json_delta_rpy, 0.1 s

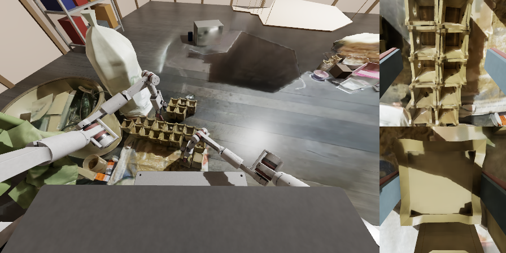R 461 43 133, 6 22 -97, 97 -25 0, 69. L 673 193 359, -3 -11 -99, -99 17 1, 77. Base. Camera 117 0 1046, 56 1 -83, 1 -100 0

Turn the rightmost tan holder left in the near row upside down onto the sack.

{"right": {"position": {"x": 0.7, "y": 1.4, "z": -0.6}, "rotation": {"roll": 0.2, "pitch": -0.1, "yaw": 0.0}, "grip": 0.35}, "left": {"grip": 1.00}}
